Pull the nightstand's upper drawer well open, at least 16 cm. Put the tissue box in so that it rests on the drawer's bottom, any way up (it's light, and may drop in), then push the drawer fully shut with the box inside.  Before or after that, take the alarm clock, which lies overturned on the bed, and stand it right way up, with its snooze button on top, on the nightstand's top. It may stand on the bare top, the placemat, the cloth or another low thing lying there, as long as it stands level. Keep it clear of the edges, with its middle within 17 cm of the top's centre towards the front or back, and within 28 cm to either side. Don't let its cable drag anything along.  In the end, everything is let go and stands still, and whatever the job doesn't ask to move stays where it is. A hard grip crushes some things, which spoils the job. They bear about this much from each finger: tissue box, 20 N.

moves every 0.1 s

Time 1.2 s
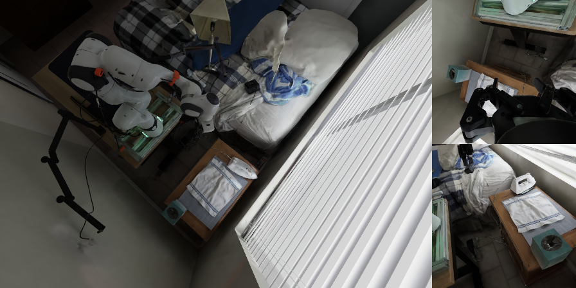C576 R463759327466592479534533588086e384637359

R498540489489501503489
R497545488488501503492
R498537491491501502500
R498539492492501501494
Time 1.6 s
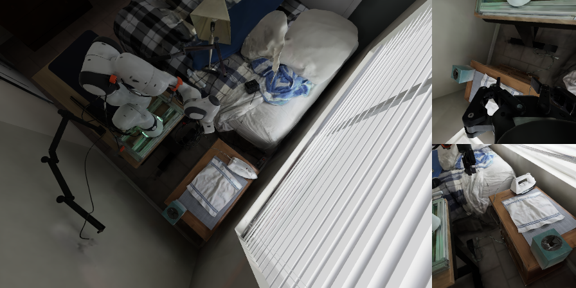C576 R462769325463588471533541585076e392637355

R498540491491500501494
R497545489490500500495
R498537493492500500500
R497540494493500500494
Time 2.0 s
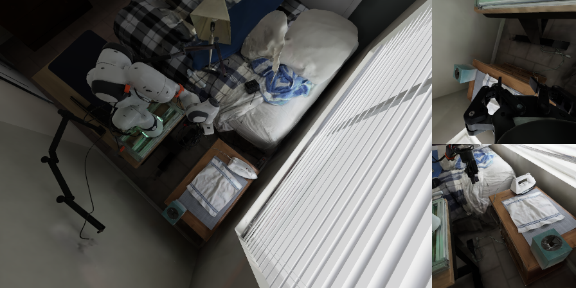C576 R460782322462585463531550581069e403639349

R497541492492500499494
R497546491491500499495
R497538493494501499500
R496541493494501498500
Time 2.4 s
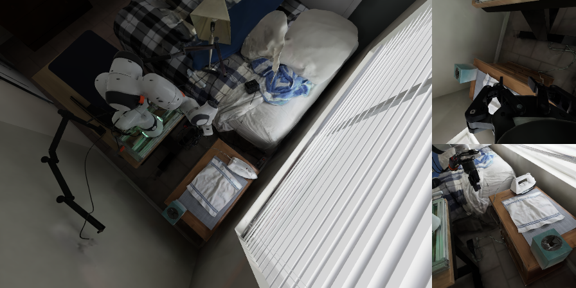C576 R458793320462581456530556577064e413643342

R497542490494500497500
R498546488493499497500
R499538492494500498500
R499541493494500497500
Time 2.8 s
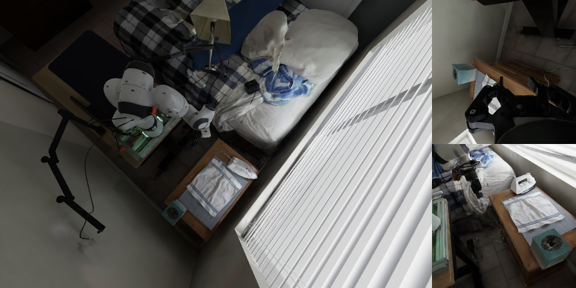C576 R455803317464579451530560575064e421648337

R501542492494499496500
R501547490493499495500
R501539492494499496500
R500541491494499496500
